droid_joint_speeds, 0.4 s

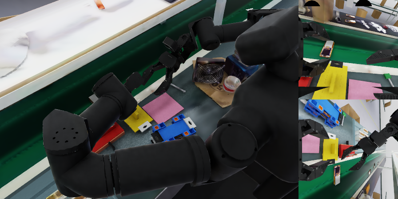R joints -60 -50 74 -106 -49 22 39, 437 32 123, 0 83 -56, 100 -1 0, 75. L joints 74 119 60 -126 44 47 3, 517 168 105, 65 -22 -73, -76 -15 -63, 64. Camera -56 497 862, 47 -44 -77, -69 -73 0

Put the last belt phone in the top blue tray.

[0.10, -0.24, -0.15, -0.12, 0.02, -0.04, 0.15, 0.31, 0.75, 0.06, 0.57, 0.51, 1.35, -0.61, 1.20, 0.33]
